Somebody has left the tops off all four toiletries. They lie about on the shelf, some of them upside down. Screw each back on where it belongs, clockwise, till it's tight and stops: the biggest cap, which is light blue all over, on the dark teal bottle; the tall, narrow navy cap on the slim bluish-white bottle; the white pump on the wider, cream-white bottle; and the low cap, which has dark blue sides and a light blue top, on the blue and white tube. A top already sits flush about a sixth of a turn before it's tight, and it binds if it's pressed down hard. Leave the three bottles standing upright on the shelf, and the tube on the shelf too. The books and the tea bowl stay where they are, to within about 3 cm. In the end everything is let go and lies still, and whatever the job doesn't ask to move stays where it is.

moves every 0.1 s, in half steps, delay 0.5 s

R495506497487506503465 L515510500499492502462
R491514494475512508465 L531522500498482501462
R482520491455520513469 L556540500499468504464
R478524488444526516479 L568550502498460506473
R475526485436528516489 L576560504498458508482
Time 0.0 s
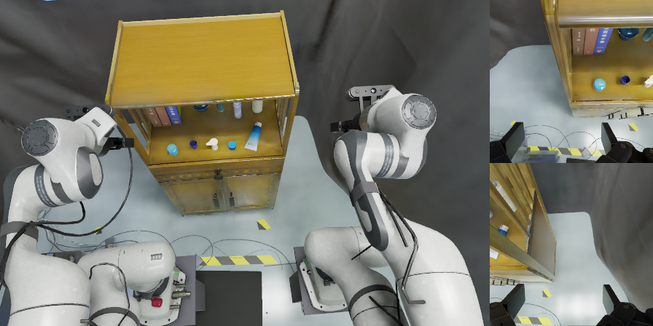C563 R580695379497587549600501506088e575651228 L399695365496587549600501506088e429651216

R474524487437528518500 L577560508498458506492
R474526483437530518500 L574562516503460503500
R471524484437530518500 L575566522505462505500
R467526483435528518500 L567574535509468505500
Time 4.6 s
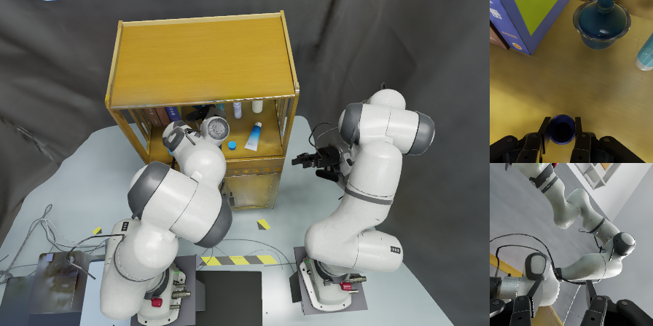C563 R545735367416464459554435447053e587656352 L453766419474583549588499548030e468643298

R479516501 L503488497505500495490
R459532499 L505474495511498490490
R442524493 L525438490524494473490
R444504485 L543414487532492459490
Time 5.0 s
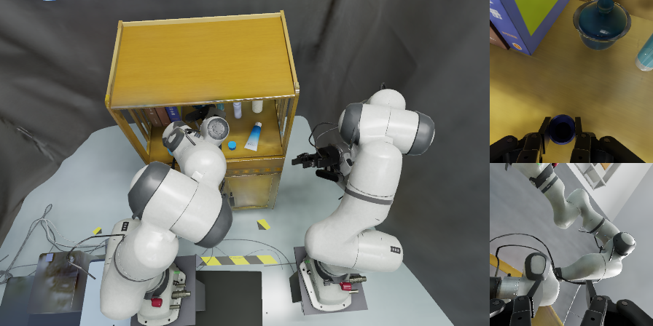C563 R545735367416464459554435447053e586657352 L453766419474583550588499548030e468643297

R472490490 L569420467527490451490
R492494498 L583444452520488449490
L604466437512488456490
L604478428506488460490
L604490420502488463490
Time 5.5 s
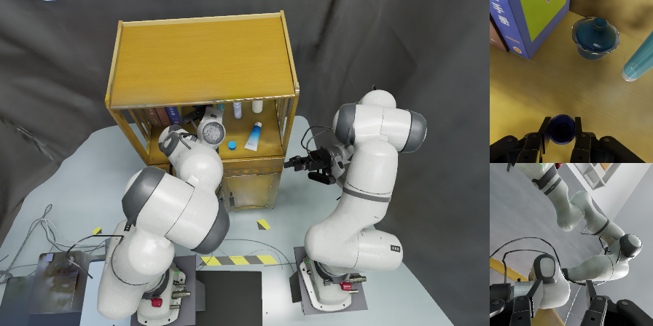C563 R537739366417463458555435447053e584658354 L457758419483579559585482549030e465640293

L608490421500490461490
L599492417496488460490
L597488416494486459490
L595482414490484458490
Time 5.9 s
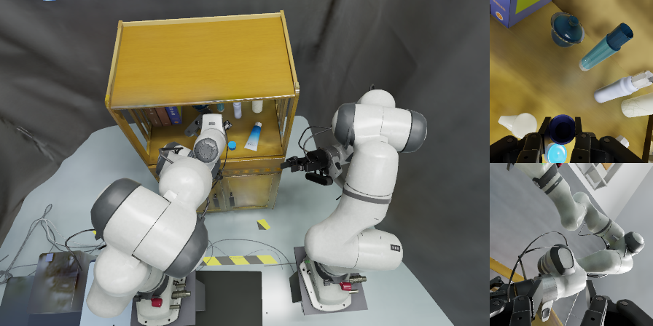C563 R535738365416464459554435447053e583656353 L478747407504573569566446552030e457633281

L591478415489482456490
L585476413488482453490
L583474413486480453490
L570474423486484459490
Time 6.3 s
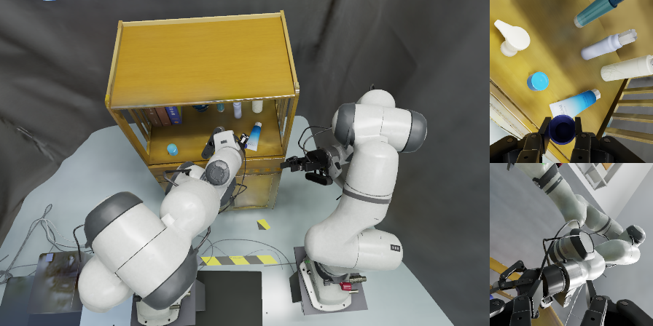C563 R535738365416464459554435447053e583656353 L500745390519570569543431559030e454632272

L559476435486486465490
L532486465491490479490
L520492480495496488490
L508496494
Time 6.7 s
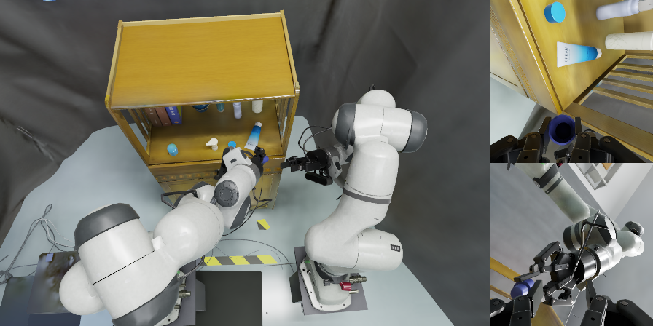C563 R535738365416464459554435447053e583656353 L516741375531568567514427567030e449630266

L505498495
hold
hold
hold
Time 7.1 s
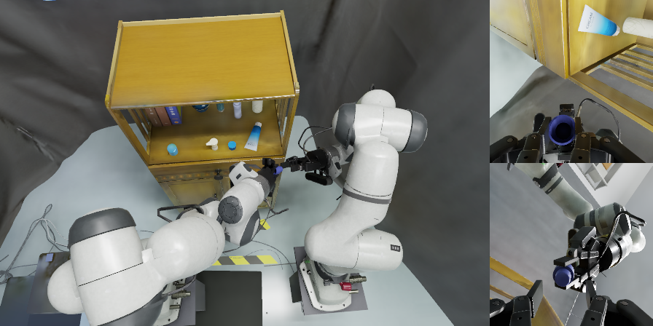C563 R535738365416464459554435447053e583656353 L526737363538565565494431572030e446629264

hold
hold
hold
hold
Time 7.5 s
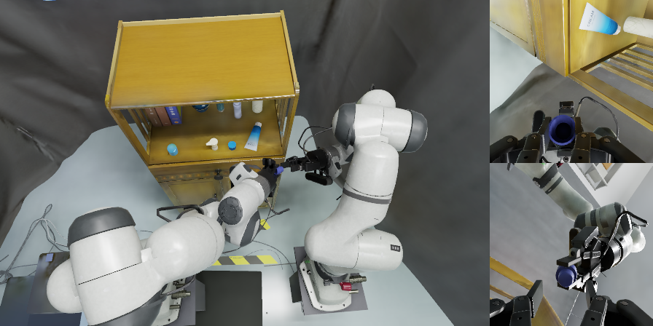C563 R535738365416464459554435447053e583656353 L527736363539565565492432573030e445629264

hold
R489496493
R478490488501500502500
R460482479
R451480474
R460484479
R474490487
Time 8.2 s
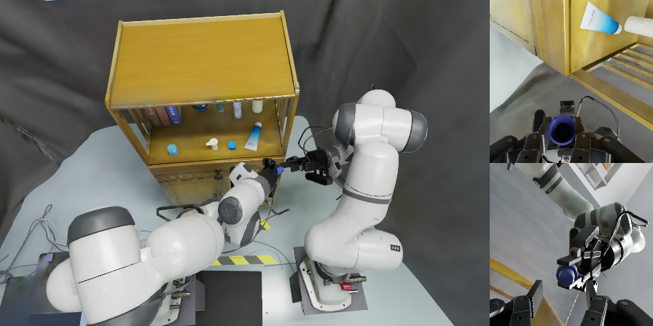C563 R535738365416464459554435447053e582655352 L527736363539565565492432573030e445629264

R494498498500500500460
R499500498500500500460
R498500499502498501460
R499500498502498501461
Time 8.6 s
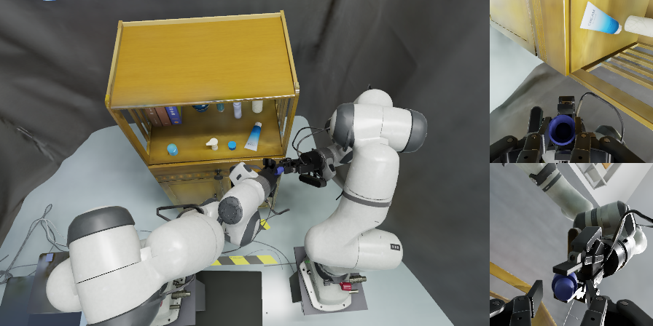C563 R527734361417463459555436446053e580652350 L527736363540565565492432573030e445629264

R499500498500500500469
R499500498500500500470
R499500498500500500470
hold
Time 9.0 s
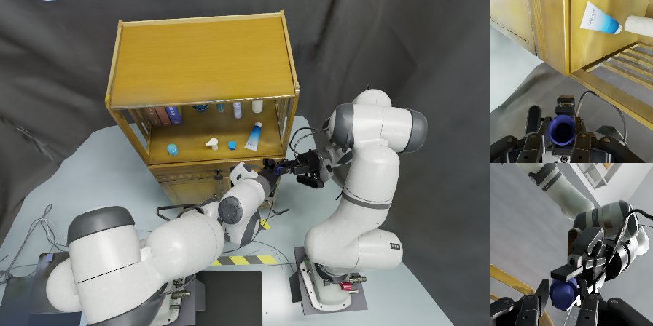C563 R525733360417464459555436446031e579651349 L527736363540565565492432573030e445629264

hold
hold
L500500500500500500525
L500500500500500500525
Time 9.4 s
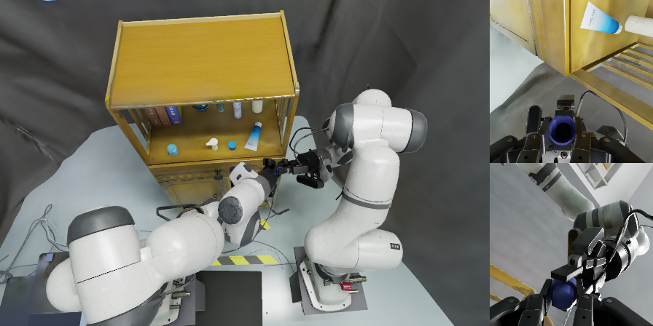C563 R525733360416464459555436446031e579651349 L527736363540565565492432573030e445629264

R502500499 L499496498500500500525
R508502502 L496492493500500500519
R528500503521500506490 L480484489500502506510
R548496500543502511490 L467478485503502513500
R548478484568500516490 L450484509506508533500e504542369
R535462468584502520490 L441498536507512552500
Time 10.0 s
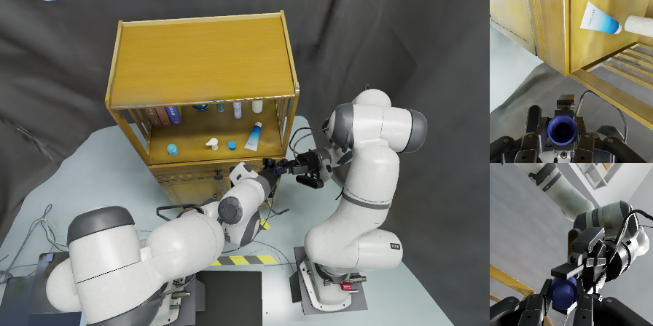C563 R525733360417464458555436446031e579651349 L527736363540565565492432573045e444629262

R519454453594500521490 L438520570509512560500
R514456454595500523490 L452528580509514560500e584544489
R517466459595496525490 L457536584509516558500e588532528
R518472465593490525490 L458532588509514558500
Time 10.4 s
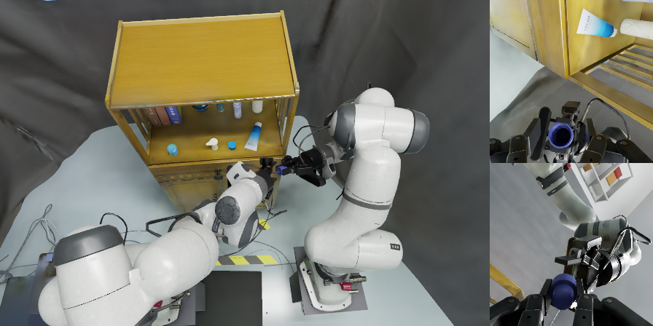C563 R530733360418469452557453433031e580648346 L523733361536567565500431572056e444631254

R515478473595482523490 L464532590515514560500
R516484477595480523490 L463534592517514560500
R519492484594474521490 L469526601520516555500
R518496488594470521490 L477518610523518552500
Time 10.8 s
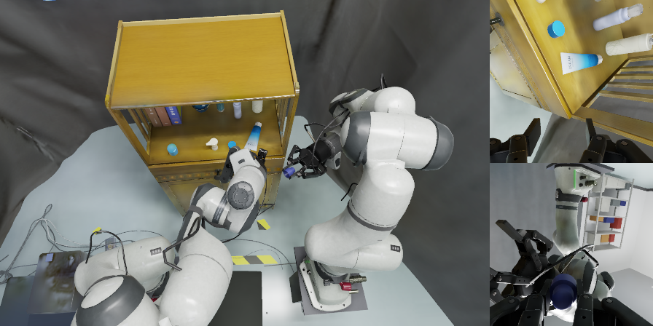C563 R534724352422493438560517422031e579635328 L511737374514573567537434565056e456643240

R514500495592464518490 L480524615522524549500
R511500499591462516490 L476536612518526548500
R508500502589452515490 L473540611512530547500
R501496504586444512490 L471542610512530549500
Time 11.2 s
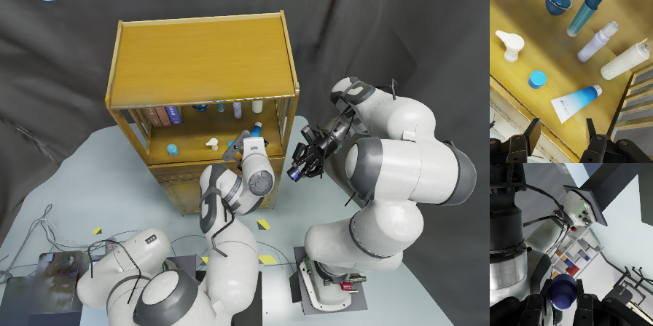C563 R538719347429529436558576471031e575626302 L501744395488565575572454551056e478658248

R493490511581436507490 L478538591510524540500
R492486514579432505490 L484532574508520531500
R488482515575428499490 L495514536504510516500
R485480519571424496490 L499500510
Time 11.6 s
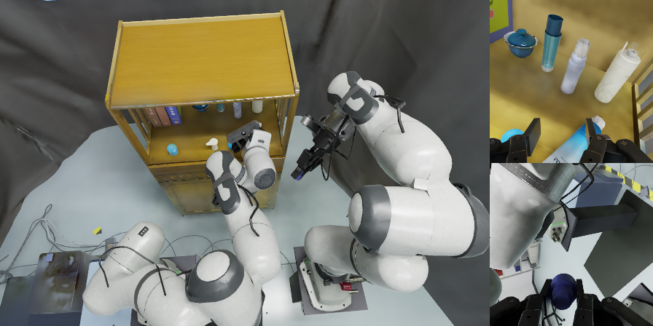C563 R539718347441562448543579544031e573625278 L496750418483549586593479530056e493675262

R482482520562432494490 L501496496
R483484518552442491490 L502498494
R493490512533462494490 L496500499
R495494509518478494490
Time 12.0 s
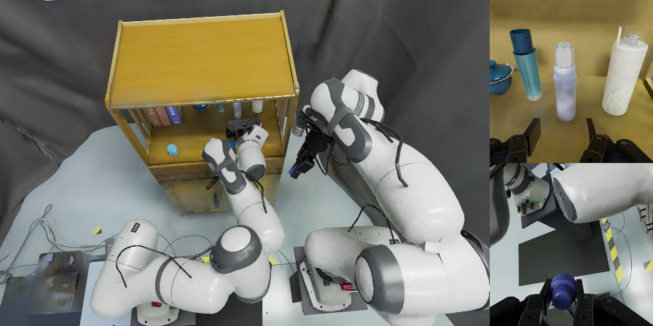C563 R537715349458583464509544590031e574629260 L492757432485541590599499517056e499687275

R502498507507492498490
R502500507
hold
R503500503
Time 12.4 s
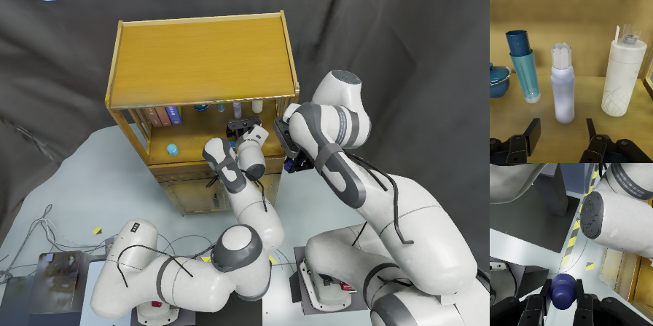C563 R532710352475596488462502593031e579636247 L492757433485541590599500516056e499688276

hold
hold
hold
hold
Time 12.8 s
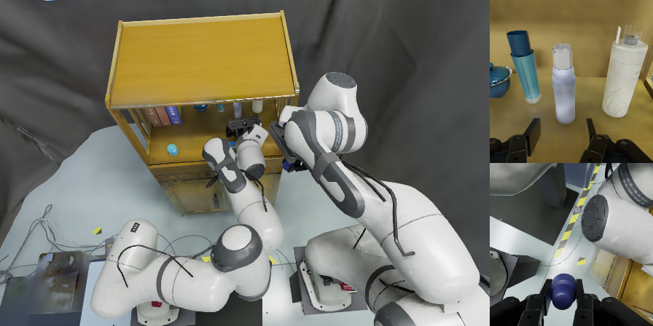C563 R532710353476597490458499591031e580637245 L492756433485541590599499516056e499688276

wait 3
L495506517
L491512535
L486526567
L487536588
L492534577
L496524553
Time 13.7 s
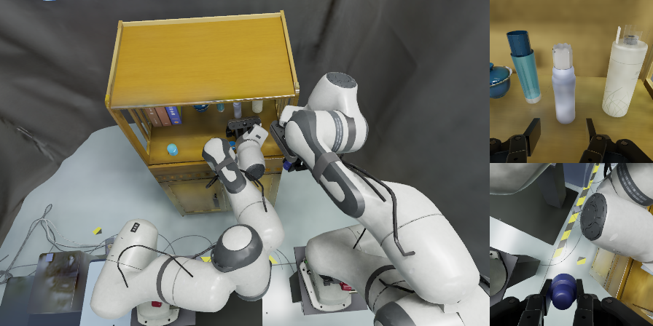C563 R533710353476597490459499591031e580637245 L492757433485540590599500517056e499689279

L503510521
L503504511
L500502506500500500460
L498502506500500500460
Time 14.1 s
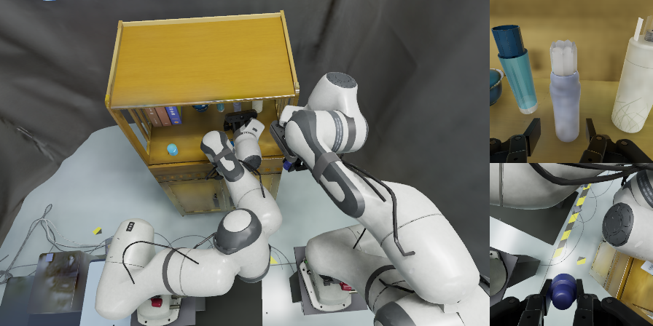C563 R533710353476597490459499591031e580637245 L488763448485540590599500517056e499693289

L499502502500500500460
L501500502498500499460
L501500502498500499465
L501500502500500500465
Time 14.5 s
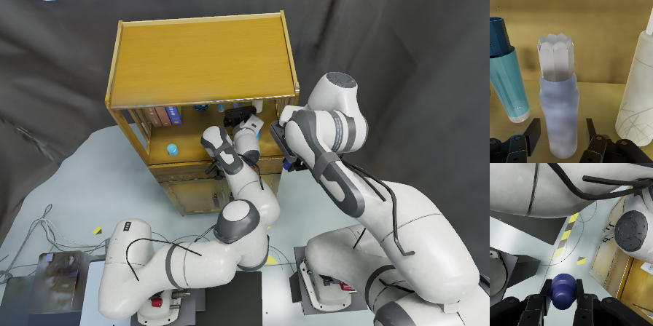C563 R533710353476597490459499591031e580637245 L488764450485540590599500516055e499695294

L501500502500500500465
hold
hold
hold
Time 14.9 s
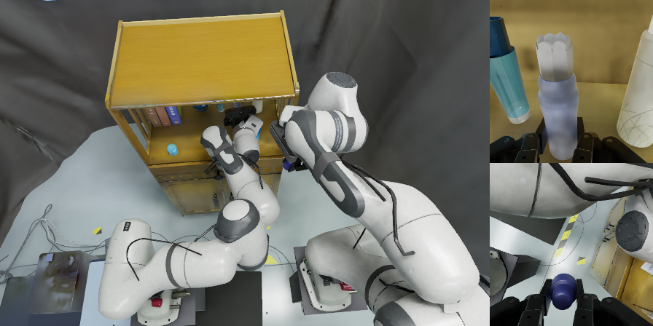C563 R533710353476597490459500591031e580637245 L488764451485541590599500516035e499695295

L500492484
L498484468500498500490
L497466425502494501490
L495452395502492499490
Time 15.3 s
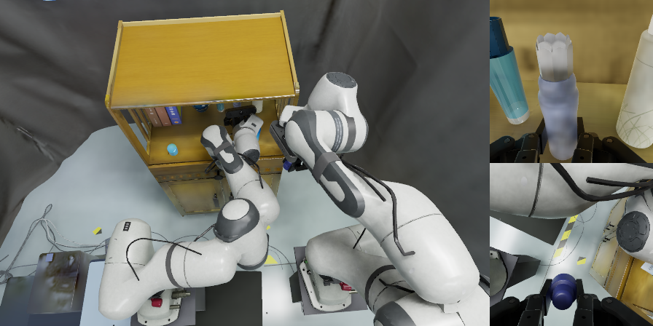C563 R533710353476597490459500591031e580637245 L488764451485541590599500516035e499695294

L493448372501492498490
L485452370497492497490
R484502504499498498490 L480470373495494495490
R468506510500498494490 L481488371496496493490
R427514524502498484490 L481510369500498492490
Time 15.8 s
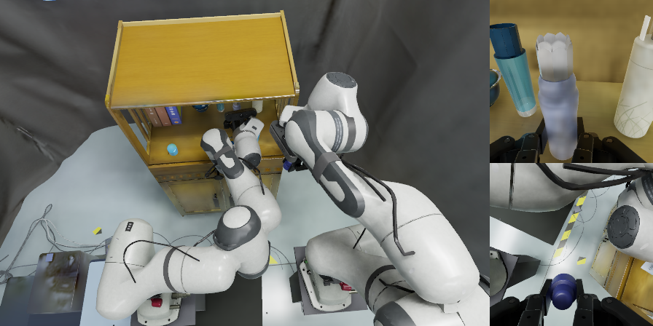C563 R533710353476597490459500591031e580637245 L489759439483540590598499519035e499690283

R400522533504498476490 L481518369502498492490
R381536535506498470490 L480538375502498492490
R383546537506500470490 L477550378504498493490
R393566527511502474490 L474564388506496493490
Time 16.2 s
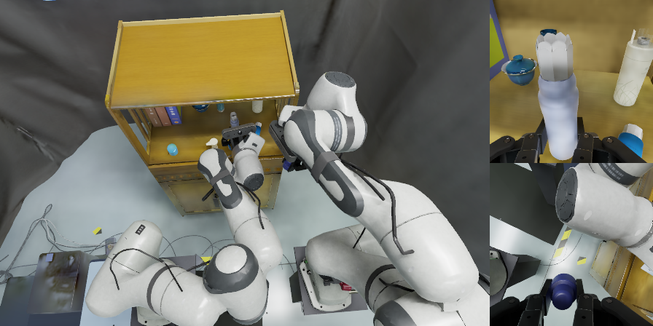C563 R531710354478597489458500591031e579636247 L487753416481543588597496523035e496682260

R400582519513504474490 L474568394505494495490
R404590510513506481490 L480560414503494497490
R401586507509506488490 L484546436503496497490
R405574508505506495490 L487524470
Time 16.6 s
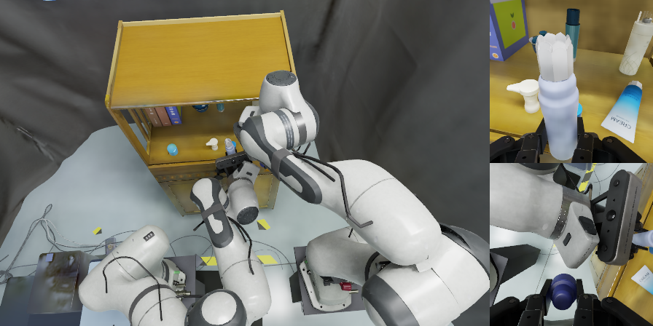C563 R509718360497600492457506590031e571628264 L483761387483545588597490524035e484683234

R412564505503504497490 L493510488
R437540504
R462522502502502499490
R487504501
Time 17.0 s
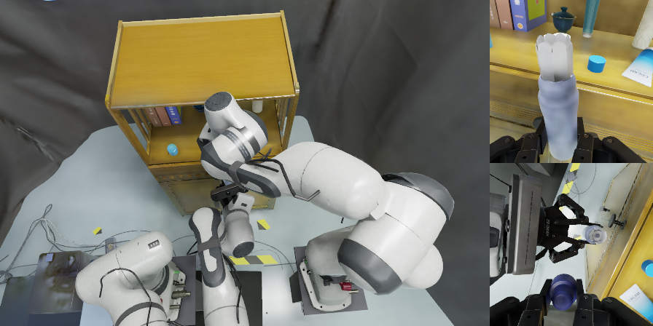C563 R488735362511599500461505592031e561625284 L479774368481543588595487527035e474692217

R493500496
hold
hold
hold
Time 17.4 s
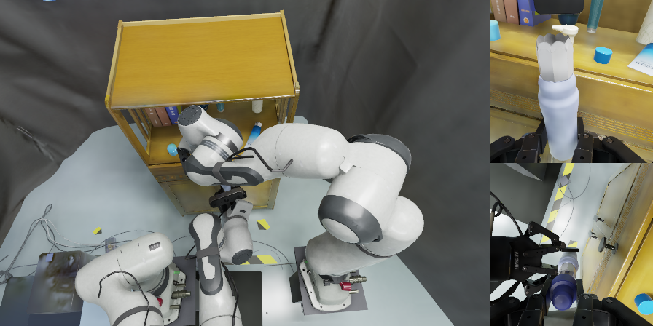C563 R475745363513599500463505593031e555626300 L478776366481543588595486527035e471694214

hold
hold
R501502496
R503504495502500499490
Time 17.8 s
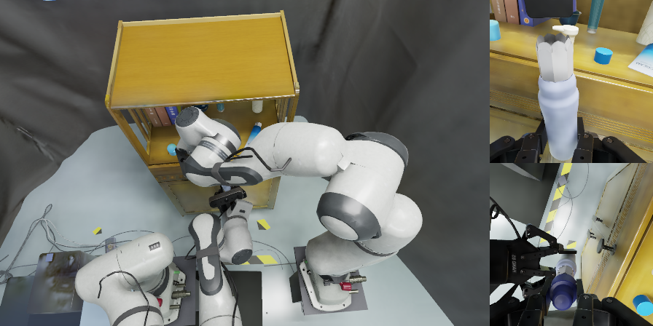C563 R474745363513599501463504593031e554627302 L478775366481543588595486527035e471694214

R505510497
R504512499
R502512501
R501514502
R501516502
R502516501
R502516499
R502514499
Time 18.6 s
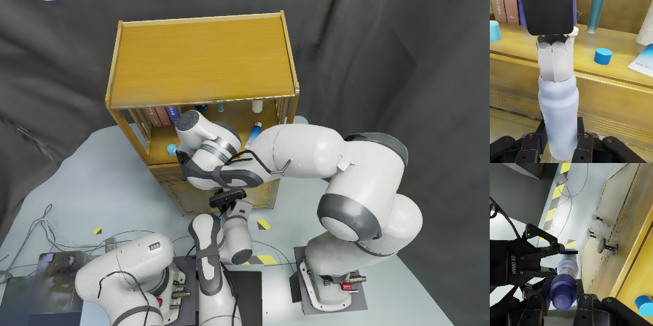C563 R475747362514599502464503593031e554627302 L478775366481543588595486527035e471694214

R502516499
R502516499
R502516499
R502512499
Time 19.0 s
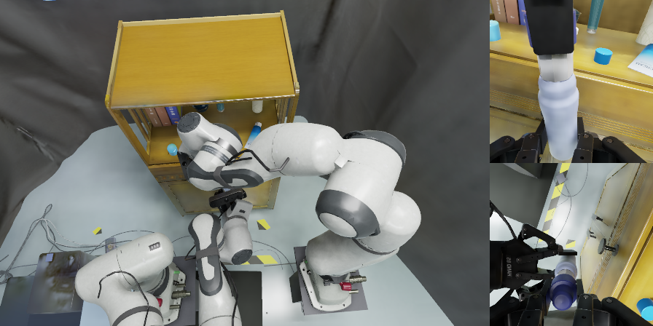C563 R475750363513599502463503593031e554627303 L478775366481543588595486527035e471694214

R502512499
R502512499
R502512499
R502512499
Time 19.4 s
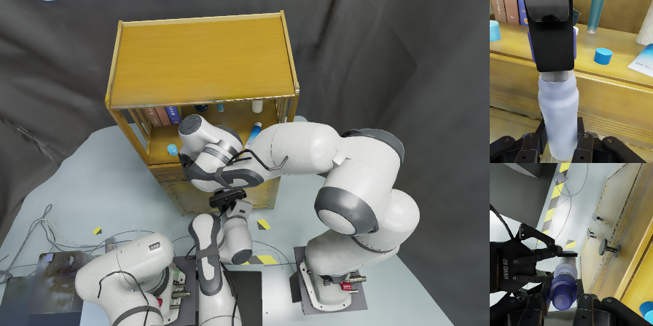C563 R476752363513599502463503593031e554627304 L478775366481543588595486527035e471694214

R502508499
R501508498
R501508498
R501508498
